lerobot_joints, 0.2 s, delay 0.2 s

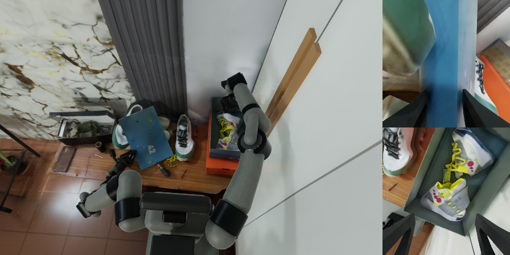R joints -101 21 -96 -48 90 67 -29, 520 -189 431, 13 7 -99, 43 -90 -1, 66. L joints 6 54 -31 -71 94 -19 -58, 403 329 84, 87 -49 -3, -31 -61 73, 37. Camera -117 -41 1346, 49 3 -87, 8 -100 1
{"right_j1.pos": -101.1, "right_j2.pos": 20.7, "right_j3.pos": -96.2, "right_j4.pos": -48.5, "right_j5.pos": 90.1, "right_j6.pos": 67.0, "right_j7.pos": -28.8, "right_grip.pos": 74, "left_j1.pos": 6.2, "left_j2.pos": 54.2, "left_j3.pos": -30.8, "left_j4.pos": -70.8, "left_j5.pos": 93.8, "left_j6.pos": -18.7, "left_j7.pos": -58.0, "left_grip.pos": 41}

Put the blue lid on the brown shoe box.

{"right_j1.pos": -101.1, "right_j2.pos": 20.7, "right_j3.pos": -96.2, "right_j4.pos": -48.5, "right_j5.pos": 90.1, "right_j6.pos": 67.0, "right_j7.pos": -28.8, "right_grip.pos": 75, "left_j1.pos": 4.9, "left_j2.pos": 52.6, "left_j3.pos": -30.6, "left_j4.pos": -69.6, "left_j5.pos": 92.9, "left_j6.pos": -17.9, "left_j7.pos": -57.4, "left_grip.pos": 0}
